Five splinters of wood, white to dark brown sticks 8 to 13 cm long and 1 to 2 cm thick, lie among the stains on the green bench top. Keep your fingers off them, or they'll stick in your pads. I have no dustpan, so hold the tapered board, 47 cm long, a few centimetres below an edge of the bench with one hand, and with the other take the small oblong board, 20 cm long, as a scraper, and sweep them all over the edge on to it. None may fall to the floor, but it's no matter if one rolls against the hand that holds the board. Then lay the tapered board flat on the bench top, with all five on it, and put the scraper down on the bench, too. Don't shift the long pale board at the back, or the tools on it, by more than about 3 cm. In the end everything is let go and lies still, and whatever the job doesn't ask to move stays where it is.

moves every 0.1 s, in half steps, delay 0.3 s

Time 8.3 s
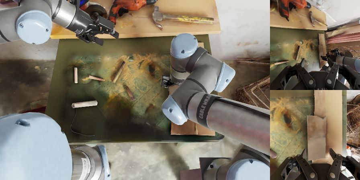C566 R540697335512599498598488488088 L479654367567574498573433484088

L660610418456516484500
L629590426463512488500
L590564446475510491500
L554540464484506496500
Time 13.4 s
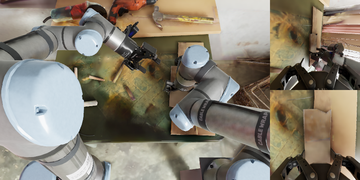C566 R541709335500600500599500488088 L513677352575558468561421499088

R501498499499500499460 L500500500500500500460
R501496499499500499460 L500500500500500500460
R501492499499500499460 L500500500500500500460
R499488501
R496476501501500507460 L504504499500500500460
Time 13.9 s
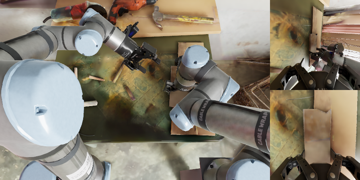C566 R541709335500600500599500488088 L513677352575558468561421499088

R494466503504500516460 L510508496500500500475
R491458503504500521460 L514512494500500500489
R483456503504498535490 L521518490500500500493
R475458503505496545490 L528522489500500500495
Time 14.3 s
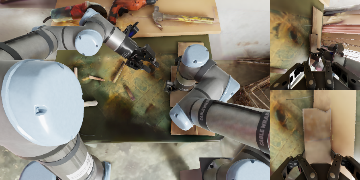C566 R541708335499600500599501488085 L514677352575558468561421499048

R466462503504492552490 L530526488
R463466503505492557490 L531526486
R469472503504492547490 L526522489
R469476503504492544490 L526520489
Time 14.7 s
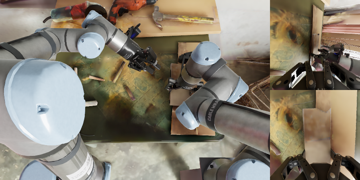C566 R539703335487599501598513489085 L516679351575558468561421499041

R470480501504494541490 L524520490
R470480501503494540490 L524520490
R470482501504494538490 L521518490
R473482501503494537490 L520518492
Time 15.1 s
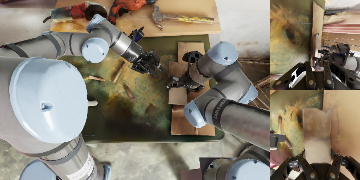C566 R535700335465594501593535492085 L519682349575558468561421499040

R475484503503494534490 L520516492
R477484503503494531490 L518514493
R482488501501496524490 L514512494
R484490501501496521490 L511510494
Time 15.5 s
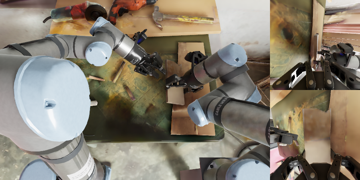C566 R532698335452588501588548495085 L522684348575558468561421499040

R486490500501498518490 L511508494
R490492501503498514490 L511508494
R493494501501498510490 L511508494
R496496501 L510508496
